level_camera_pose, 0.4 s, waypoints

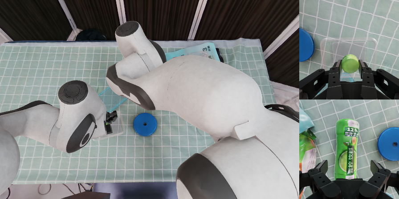R 0 740 357, 17 98 -6, -33 -1 -95, 85. L -172 741 188, 1 100 2, -97 1 -26, 33. Camera 842, 2 93 37, 100 -2 0
R500685339517598494467499405085 L457685297501600502403501474033

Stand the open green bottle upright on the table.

R501702341524597490463499407085 L458702298500600500404500473000
